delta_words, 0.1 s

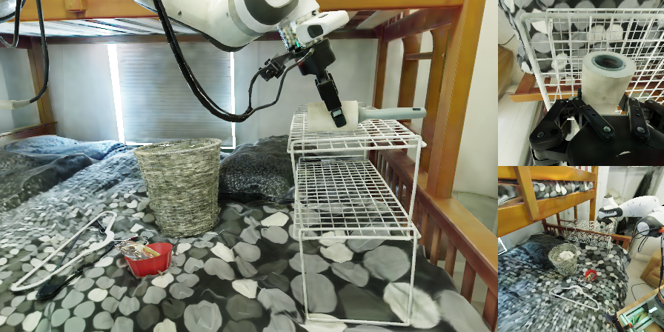R 191 117 713, 43 90 2, 16 -10 98, 60. Camera 507, 0 30 96, 100 1 0

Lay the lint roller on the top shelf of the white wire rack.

R left 3 down 10 near 2 tipright 1 close 34
